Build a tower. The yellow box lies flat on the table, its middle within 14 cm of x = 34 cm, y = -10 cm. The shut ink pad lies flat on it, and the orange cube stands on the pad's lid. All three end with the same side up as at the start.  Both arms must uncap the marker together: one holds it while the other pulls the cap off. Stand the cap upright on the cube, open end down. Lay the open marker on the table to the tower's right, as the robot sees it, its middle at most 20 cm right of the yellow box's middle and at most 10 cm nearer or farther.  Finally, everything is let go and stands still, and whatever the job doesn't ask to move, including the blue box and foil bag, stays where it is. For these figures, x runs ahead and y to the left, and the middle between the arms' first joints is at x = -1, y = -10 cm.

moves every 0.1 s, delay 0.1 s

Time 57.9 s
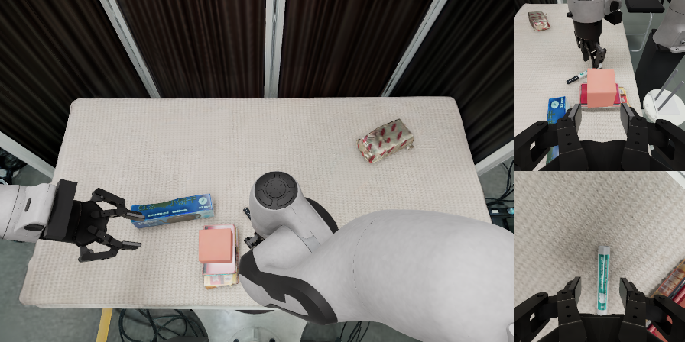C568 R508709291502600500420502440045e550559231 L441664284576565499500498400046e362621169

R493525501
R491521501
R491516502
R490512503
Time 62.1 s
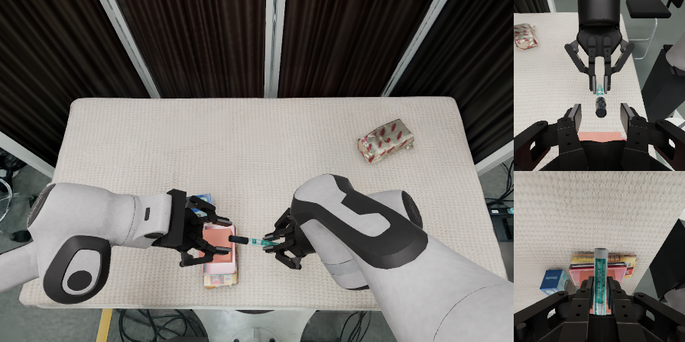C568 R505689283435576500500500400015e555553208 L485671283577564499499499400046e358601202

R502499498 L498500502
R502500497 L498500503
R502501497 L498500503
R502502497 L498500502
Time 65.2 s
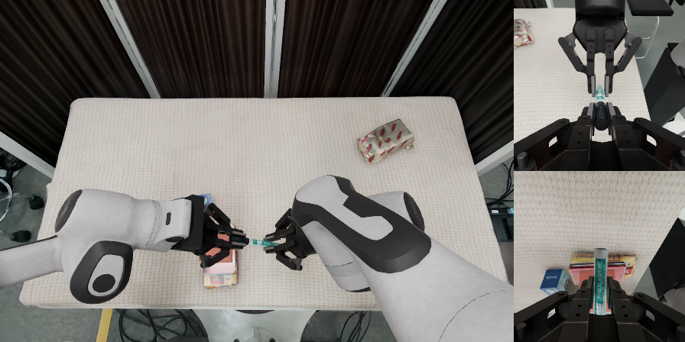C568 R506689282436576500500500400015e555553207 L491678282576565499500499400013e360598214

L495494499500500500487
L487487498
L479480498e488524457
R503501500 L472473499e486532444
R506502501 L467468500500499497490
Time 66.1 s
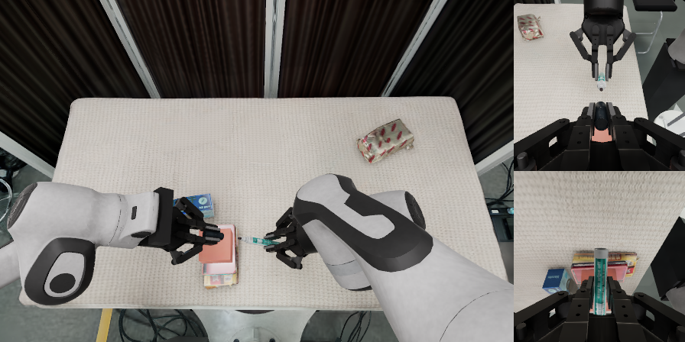C568 R506689283435576500499499400015e555553207 L477669283574568502503499400013e358605194

R503501495501499494490 L506493496498504519490
R506501493501499490490 L505497497497503533490
R517503483500499476490 L503503501498503546490
R525504474500499465490 L501509506498504554490e565394563
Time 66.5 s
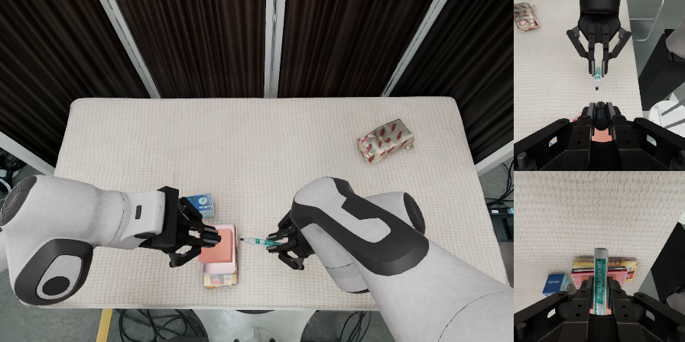C568 R510692281447585499499498400015e554553204 L477666280552585500502498400013e364594198

R529515469501499458490 L501524510499504553490
R532526467503499456490 L501536513499504549490
R530537471503499463490 L501543513499503538490
R529545478502500470490 L499546512499503528490
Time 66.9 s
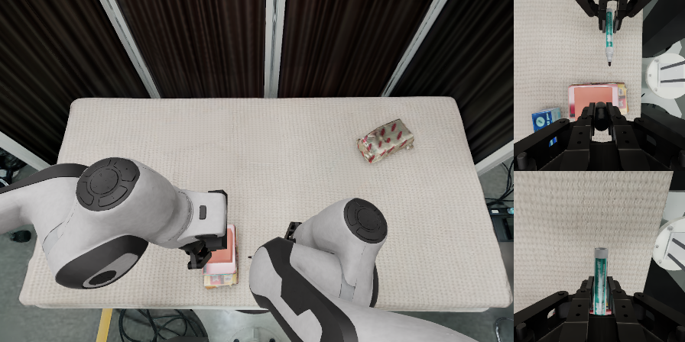C568 R519699272488599500500500400015e550553200 L477675280510599498501498400013e381573210

R520540489500500482490 L498534512500502517490
R509535496499501491490 L499523511501502508490
R499525501498501498490 L500511509500501503490
R495517502 L503503507
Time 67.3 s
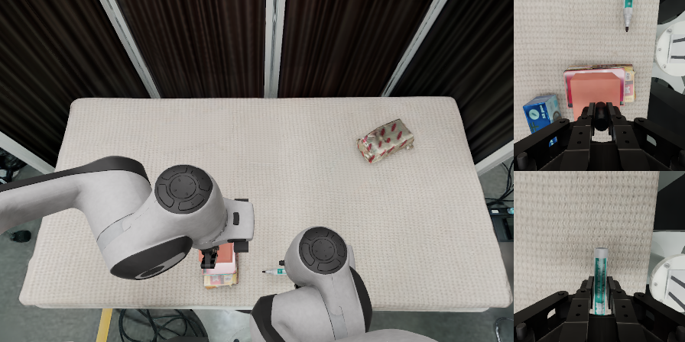C568 R524707269501600502500502400015e546553204 L475682282498600498501498400013e394563217

R493511502 L505499505
R491506503 L507498505
R491504504 L507498504
R491503504 L507498503
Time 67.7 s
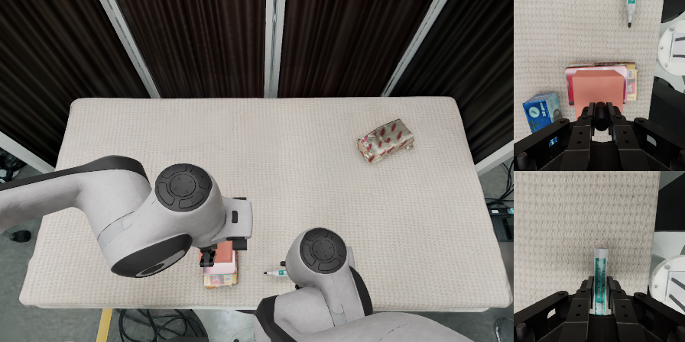C568 R524708269501600501500501400015e546554208 L475682282498600498502498400013e395563218

R492504503 L507499503
R494504502 L505499502
R497504501 L503500501
R499502501
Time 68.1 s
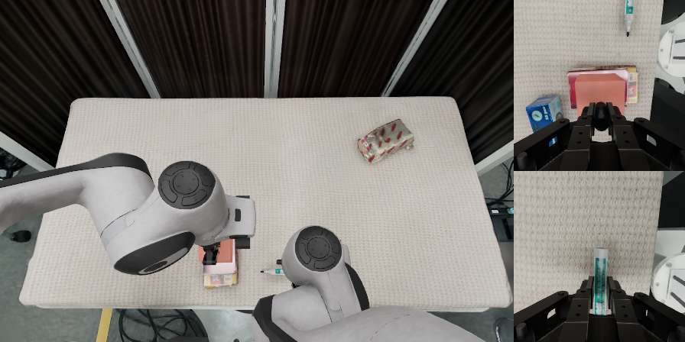C568 R522709270500600500500500400015e547554210 L477682283499600498500498400013e395563219

hold
hold
R501498500
R501498500
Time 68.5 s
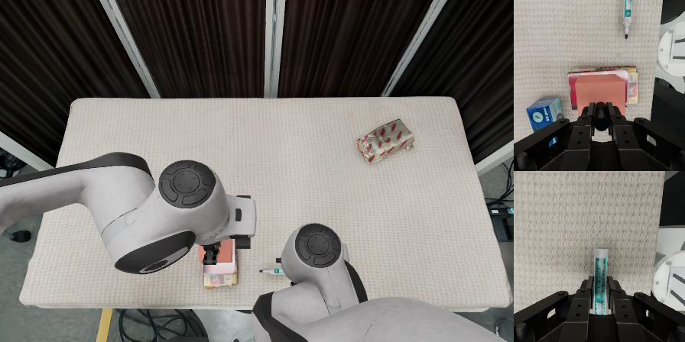C568 R522710270500600500499500400015e547554212 L477682283499600498500498400013e395563219

R501498500
R502498500
R502498500
R502498500
R502498500
R501501500 L499502500
R500503501 L499503501
R500508501 L499507501
R500514501 L499510500
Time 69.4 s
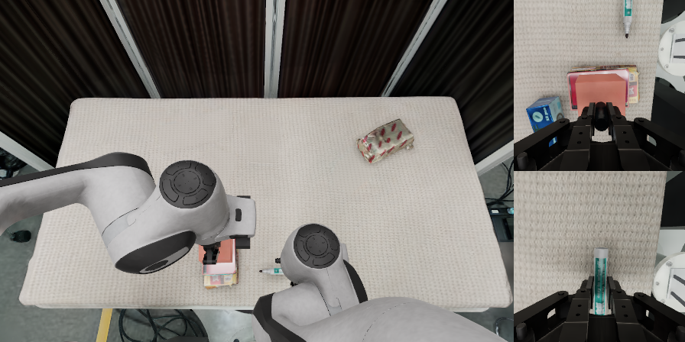C568 R522710271501600501501501400015e547554213 L477683284499600498500498400013e396563219

R500516499 L500512499
R498517496498502502490 L501513498
R497514495497501503490 L502511496
R496510496497501503490 L503509494
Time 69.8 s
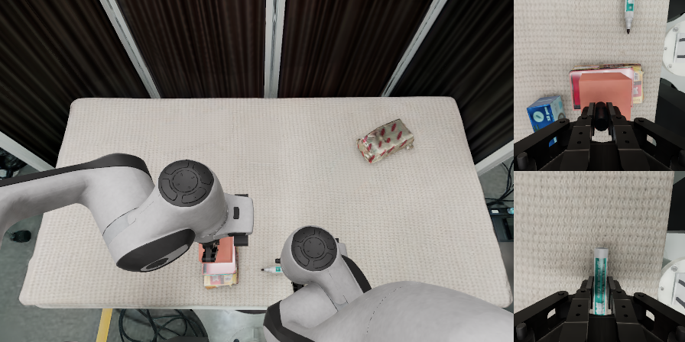C568 R523712271502600502501502400015e548555217 L476685285499600499500499400013e398562220

R496507498498501502490 L503506493
R497505499 L504504493
R497504500499501502540 L504503493
R498503500498501502540 L504503493
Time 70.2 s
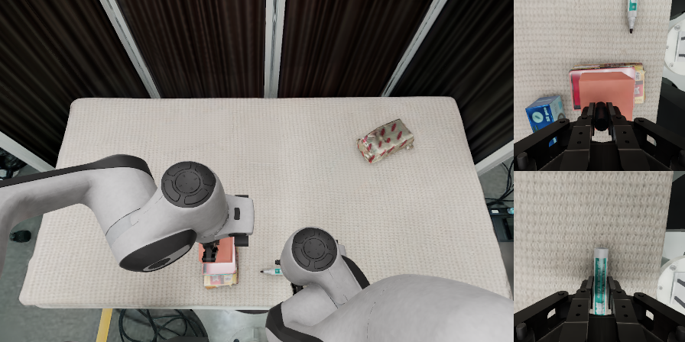C568 R522713270501600501500501400021e549555219 L476686285498600499500499400013e400561221

R498503500498501501540 L504503493
R498502500499501501540 L504503494
R503497499499500501540 L503501496500500499540
R508492497499500501531 L502499497500500499540
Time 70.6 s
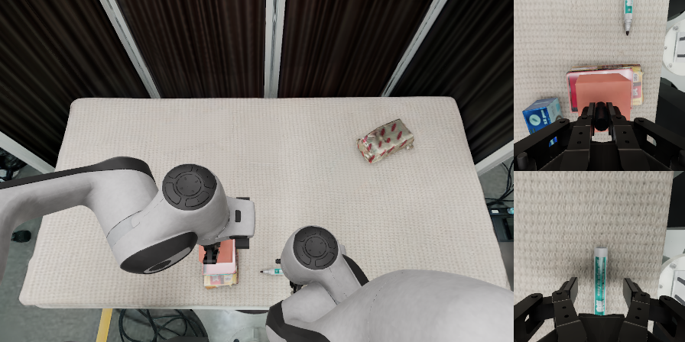C568 R522714270499600500499500400073e549555218 L476687283499600498499498400018e400561221

R527474493500499500518 L500499499500499499540
R545456488501499498506 L500498499500499500540
R554435485502498497500 L500494500500499499540
R558419485505498496500 L500490500500499499537e486507497
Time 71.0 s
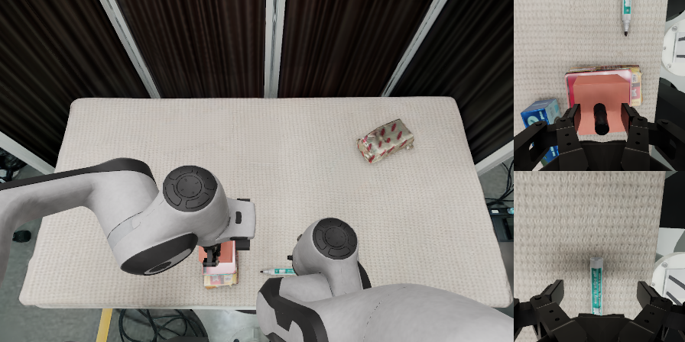C568 R528709268494600493499493400084e543556205 L476687283499600498499498400060e399562221

R553419488507498494500e408579308 L500472500500499499525
R549424491508500492500e422587339 L499454500500499500513
R537443493508500493500e445577385 L486438499
R521463494508500495500 L473428497
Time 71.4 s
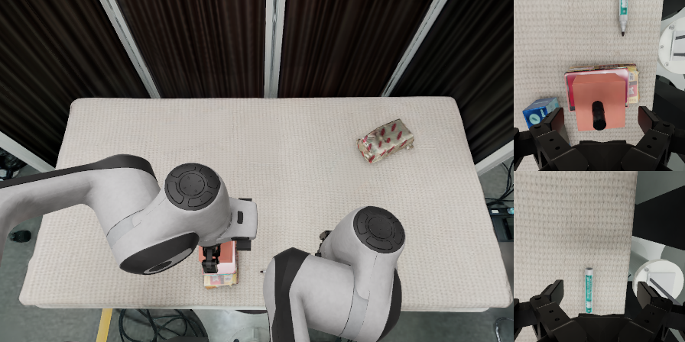C568 R539688267499600495500495400084e527566170 L477680283496600498498498400085e394564218

R509483493505500498500 L453438493501498497500
R503496493 L439452488500498495500
R500501492 L441470486500499495500
R499502492 L448484484500499495500e461540439
